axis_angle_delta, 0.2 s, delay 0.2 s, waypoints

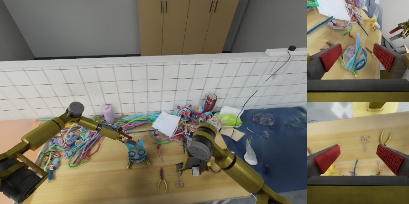R 359 -188 131, 0 -1 -100, 0 100 -1, 81. L 538 111 143, -1 -80 -60, -75 -39 54, 72. Base. Camera 63 0 883, 74 -1 -67, -1 -100 1

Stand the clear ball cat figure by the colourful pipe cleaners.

right position: 0.0 -0.1 -0.1; rotation: 0.52 -0.81 -0.25 0.2; gripper: 8.3
left position: -0.1 -2.0 -1.5; rotation: -0.38 0.55 -0.74 0.2; gripper: 4.7
base: 0.0 0.0 0.0
